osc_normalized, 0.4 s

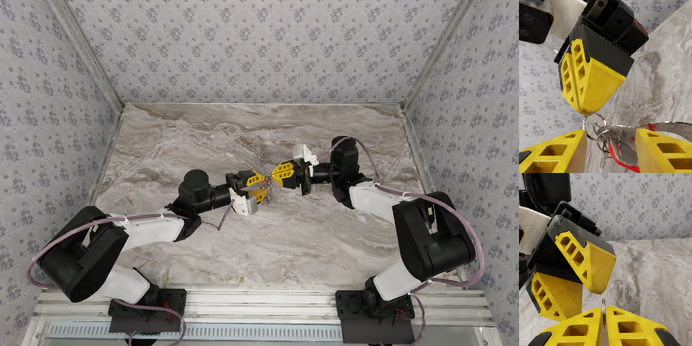R 289 -37 203, -1 99 -10, 100 0 -2, 1. L 270 -3 188, 37 -92 -11, -62 -16 -77, 30. Camera -118 -2 871, 53 1 -85, 1 -100 0

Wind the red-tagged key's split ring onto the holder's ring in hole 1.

[-0.008, 0.010, -0.003, -0.001, 0.004, 0.010, 1.00, 0.001, -0.001, -0.001, -0.316, 0.723, 0.063, 0.38]
